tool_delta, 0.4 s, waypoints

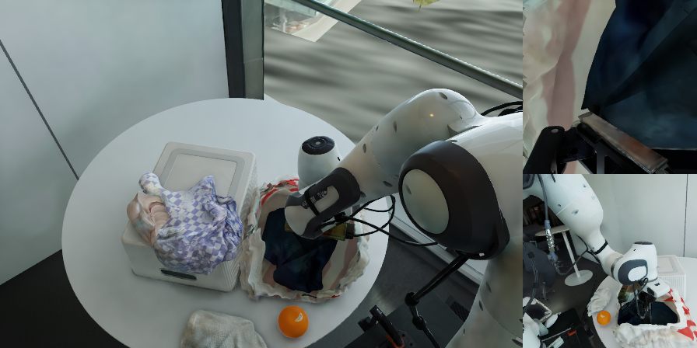R 149 900 552, 10 99 -4, -96 11 26, 88. Camera 969, 0 76 65, 100 0 0

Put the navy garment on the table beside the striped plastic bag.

R495493481511499503499
